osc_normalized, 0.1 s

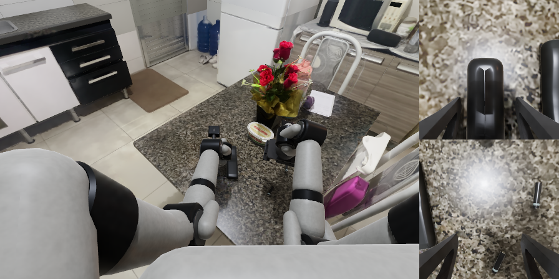R 525 -183 106, 38 2 -92, -21 -97 -11, 64. L 603 36 22, 55 -1 -83, -4 -100 -1, 55. Base. Camera 67 60 685, 69 -1 -72, -1 -100 1

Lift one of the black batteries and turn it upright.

[0.000, 0.000, 0.000, 0.000, 0.000, 0.000, -0.43, 0.000, -0.005, 0.000, -0.006, -0.001, -0.003, -0.29, 0.000, 0.000, 0.000]
